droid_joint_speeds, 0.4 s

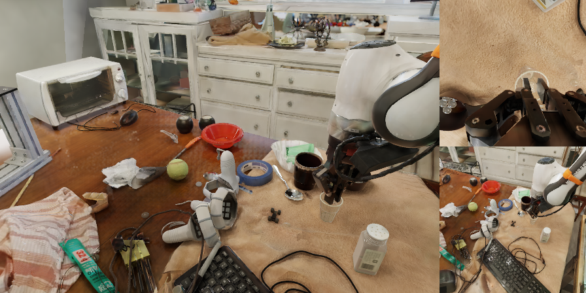R joints -10 3 3 -154 -2 157 31, 416 -42 80, 0 0 -100, 58 82 0, 18. Camera 371 526 523, 46 -73 -51, -85 -52 -2

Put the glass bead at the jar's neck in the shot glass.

[0.00, 0.01, 0.00, 0.02, 0.00, -0.03, -0.01, 0.63]
